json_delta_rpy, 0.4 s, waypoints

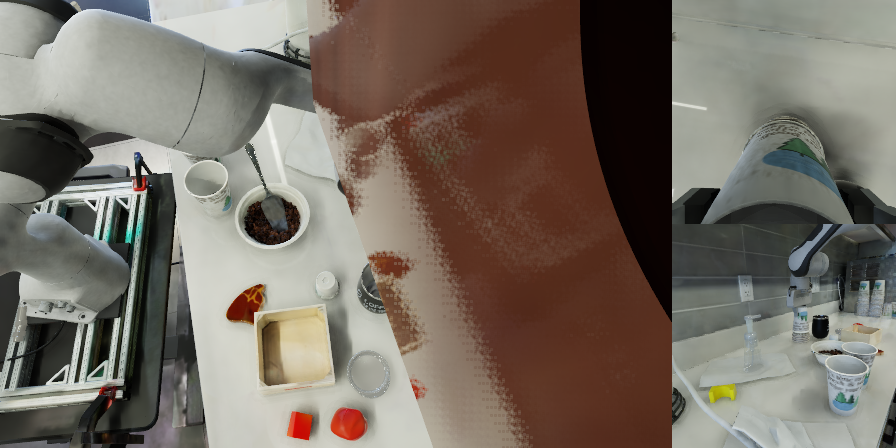R 650 -5 141, -2 2 -100, 35 -94 -3, 66. Camera 494 -353 844, 4 45 -89, 100 -8 0

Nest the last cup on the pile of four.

{"arm": {"position": {"x": 0.1, "y": -1.4, "z": -18.9}, "rotation": {"roll": -1.0, "pitch": -1.1, "yaw": -0.2}, "grip": 0.83}}
